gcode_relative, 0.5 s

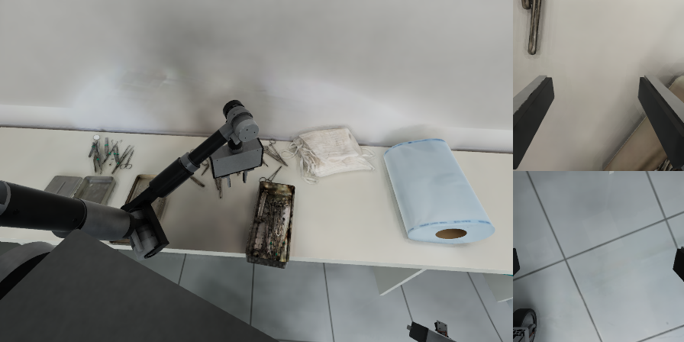R 466 -430 -210, 34 0 -94, 0 -100 -1, 82. L 558 291 80, 3 4 -100, 72 -69 -1, 46. Base. Head 25 50. Camera 139 34 723, 58 26 -77, 43 -90 2

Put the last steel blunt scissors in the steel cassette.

T2 G91 G1 X-1.6 Y200.0 Z-23.5 A5.2 B-5.2 C28.5 S45.3
M100 (base) 0.0 0.0 0.1
